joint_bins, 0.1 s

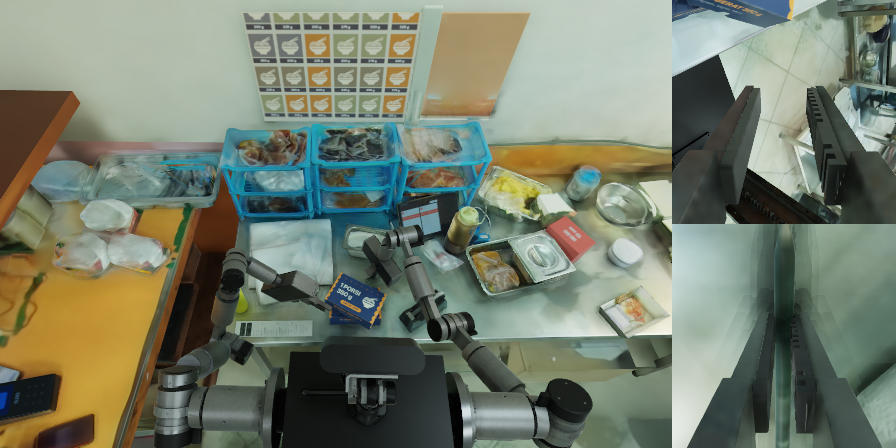R joints 154 -115 -80 -32 -18 89 -108, 510 -64 24, 12 8 -99, 82 55 14, 7. L joints -117 -92 114 -126 -64 115 -57, 305 102 219, -15 -71 -69, -20 -66 72, 21. Camera -116 42 1284, 56 3 -83, 3 -100 -1

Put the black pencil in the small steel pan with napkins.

128 127 128 121 128 136 127 0 128 128 128 128 128 128 128 60
